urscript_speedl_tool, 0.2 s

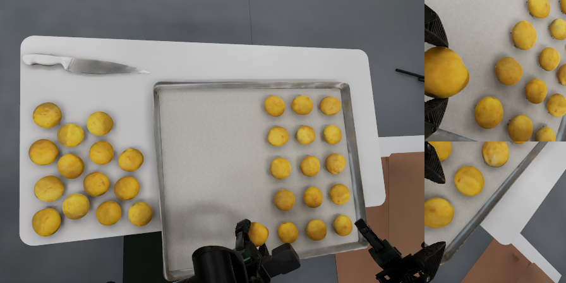R 659 733 -168, 34 87 36, 72 0 -69, 82. L 312 779 -171, 46 83 32, 56 0 -83, 68. Camera 857, 22 97 12, 97 -23 0

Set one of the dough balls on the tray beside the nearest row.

speedl(in_tool([0.000, 0.000, 0.000, 0.00, 0.00, 0.00]), a=5) # right
rq_move(34) # right
speedl(in_tool([-0.017, 0.138, 0.111, -0.16, 0.03, 0.23]), a=5) # left
rq_move(80) # left
